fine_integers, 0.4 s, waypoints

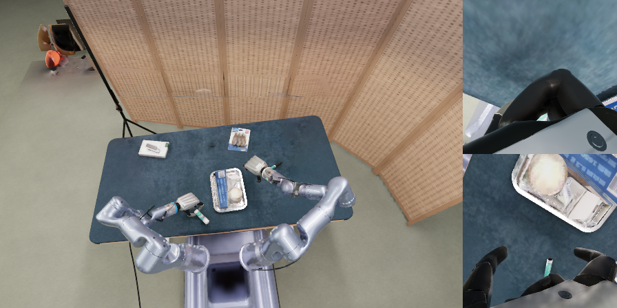R 409 -159 176, -1 1 -100, 80 60 -1, 83, tips 15 81 130, 7 147 142, -6 83 88, -24 75 84, -40 78 72. L 277 149 28, -30 -30 -91, 71 -70 0, 22, tips -17 95 112, -5 116 141, 6 79 94, 21 77 76, 36 81 62. Camera -162 -35 1337, 52 -1 -85, -5 -100 -2
40870,-15893,17615,-14046,-27909,-17,8257,1468,8079,12970,748,14668,14224,-553,8324,8816,-2431,7511,8356,-4007,7760,7201,27671,14890,2795,26906,11233,-5986,2194,-1703,9465,11249,-529,11628,14131,578,7877,9394,2121,7713,7568,3559,8122,6190

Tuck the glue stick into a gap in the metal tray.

41645,-17179,18120,-14052,-27986,-10,8901,1468,8113,12943,743,14635,14228,-553,8323,8816,-2431,7511,8355,-4007,7760,7201,27883,14916,4023,26979,11292,-5781,1134,-1703,9464,11251,-529,11622,14129,577,7877,9391,2121,7713,7568,3559,8122,6190
